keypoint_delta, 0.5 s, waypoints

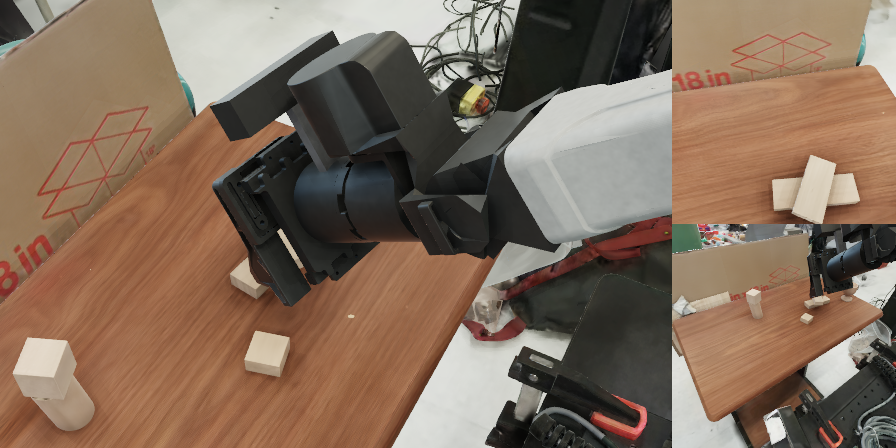R -35 496 442, -58 61 55, 67 -4 75, 57. Camera 572, 0 72 69, 100 0 0

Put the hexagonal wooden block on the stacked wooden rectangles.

R525496485513526392443531419
